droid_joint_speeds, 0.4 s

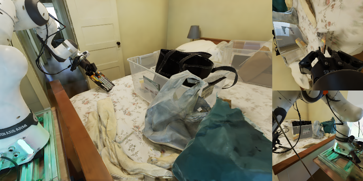R joints 67 54 -7 -81 -35 105 47, 437 462 106, 41 -62 -67, -37 56 -74, 36. Camera 203 -547 534, 44 75 -50, 85 -52 -4

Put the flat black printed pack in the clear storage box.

[0.00, 0.00, 0.00, 0.00, 0.00, 0.00, 0.00, 0.58]
